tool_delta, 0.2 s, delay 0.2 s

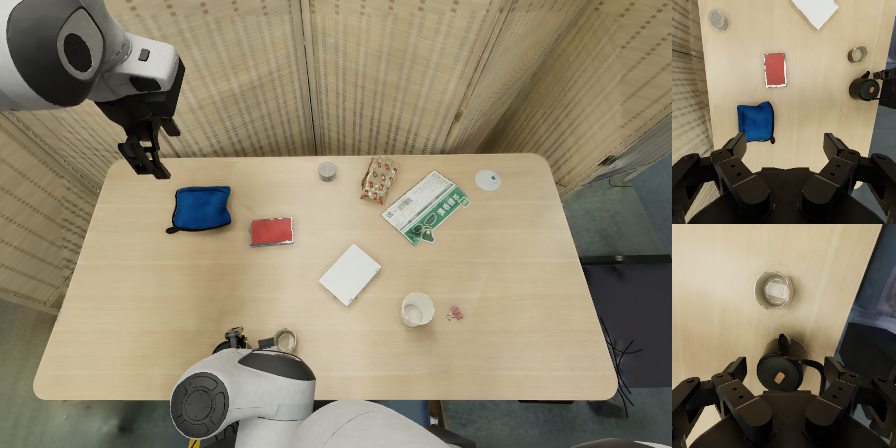R -205 753 40, -12 97 19, 20 21 -96, 85. L -297 460 358, 0 100 -1, 3 -1 -100, 85. Camera 872, -2 90 43, 100 2 0

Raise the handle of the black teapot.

R469521501511493500499 L500500500500500500500
